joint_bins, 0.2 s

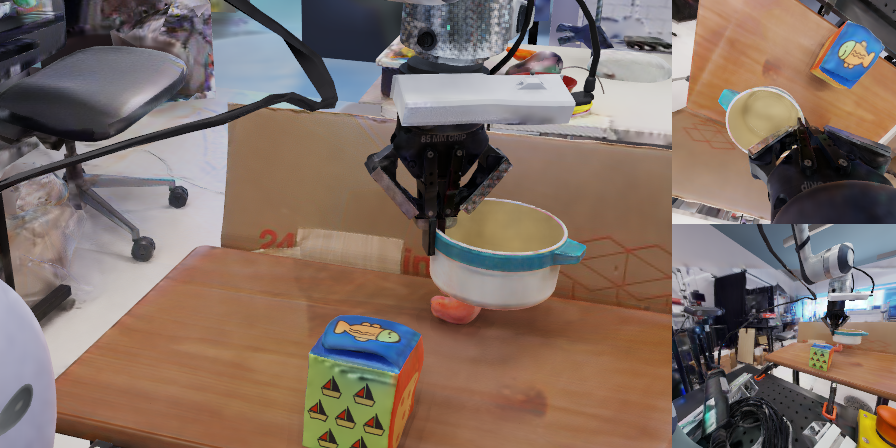R joints -7 21 0 -117 2 138 -38, 595 -68 119, 0 1 -100, -50 87 1, 4. Camera -117 -242 467, 85 32 -42, 35 -94 0

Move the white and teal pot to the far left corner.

135 128 131 125 126 131 139 1
